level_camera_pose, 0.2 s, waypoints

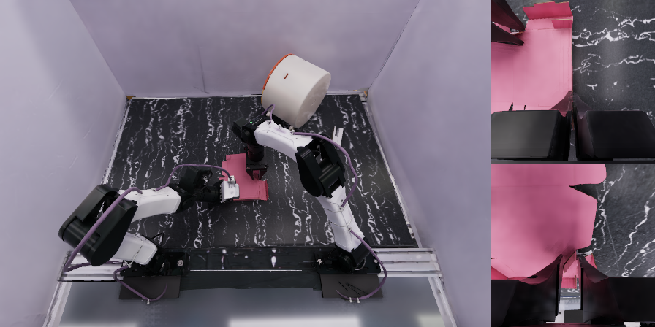R 38 833 443, 4 100 2, 100 -4 3, 21. L -57 826 337, 81 57 12, 6 14 -99, 1. Camera 856, 0 86 51, 100 0 0
R510708361504600502600496503021 L486707334581557512506514401001

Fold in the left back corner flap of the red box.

R510706362505600505600495503017 L486707334581557513505515401000
